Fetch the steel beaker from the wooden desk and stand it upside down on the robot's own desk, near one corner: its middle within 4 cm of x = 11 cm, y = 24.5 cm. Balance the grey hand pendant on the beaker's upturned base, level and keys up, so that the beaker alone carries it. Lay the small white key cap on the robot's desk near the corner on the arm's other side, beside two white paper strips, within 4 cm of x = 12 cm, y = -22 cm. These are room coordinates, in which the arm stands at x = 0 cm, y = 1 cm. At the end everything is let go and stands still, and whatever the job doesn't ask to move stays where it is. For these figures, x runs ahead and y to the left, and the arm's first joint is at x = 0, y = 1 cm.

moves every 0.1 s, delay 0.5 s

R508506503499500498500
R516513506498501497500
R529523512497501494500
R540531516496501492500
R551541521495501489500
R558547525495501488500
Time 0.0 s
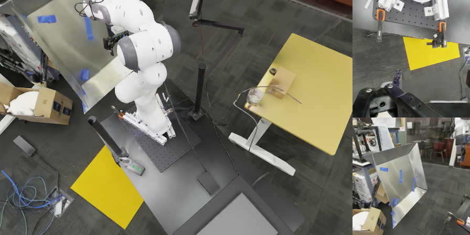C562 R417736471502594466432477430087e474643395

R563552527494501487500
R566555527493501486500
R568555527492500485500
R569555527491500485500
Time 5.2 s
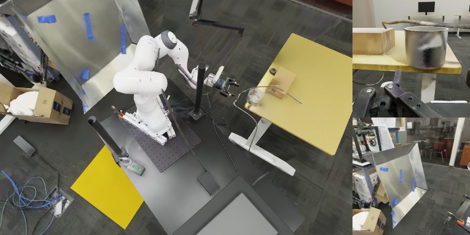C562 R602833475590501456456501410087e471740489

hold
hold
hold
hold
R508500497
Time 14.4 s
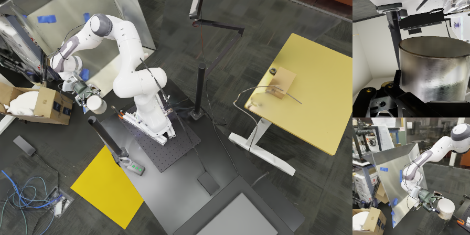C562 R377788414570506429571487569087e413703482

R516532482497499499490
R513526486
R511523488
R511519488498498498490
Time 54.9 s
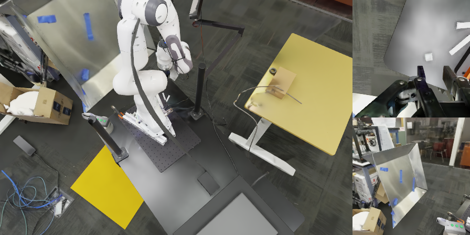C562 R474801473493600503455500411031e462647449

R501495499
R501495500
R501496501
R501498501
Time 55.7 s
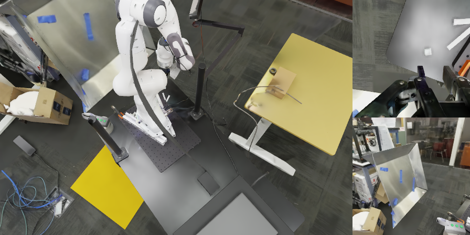C562 R474798473492600504455500411031e461646446

hold
hold
hold
hold
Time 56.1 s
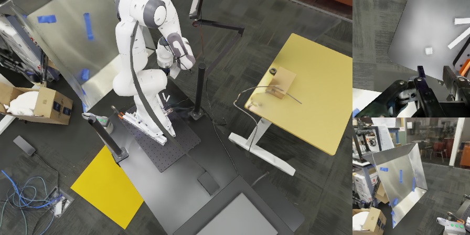C562 R474798473492600504455500411031e461646445

hold
hold
hold
hold
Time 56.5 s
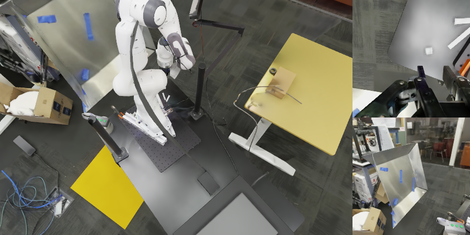C562 R474798473492600504455500411031e461646445

hold
hold
hold
hold
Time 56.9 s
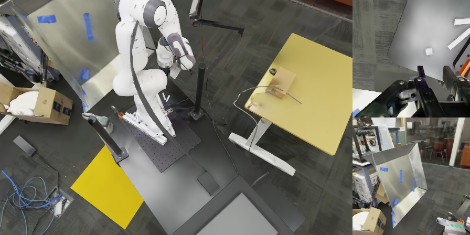C562 R475798473492600504454500411031e461646445

done
